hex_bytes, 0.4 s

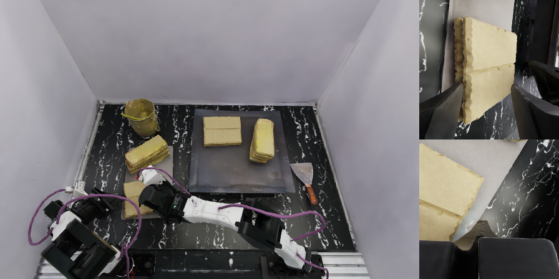R -141 903 351, -28 57 77, 77 -35 54, 0. L -322 913 298, 46 41 79, 52 -84 14, 57. Camera 985, 2 85 53, 100 -3 0

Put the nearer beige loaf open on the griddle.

8077FF7FA800800800FFF7EA7B280E8158367865C5
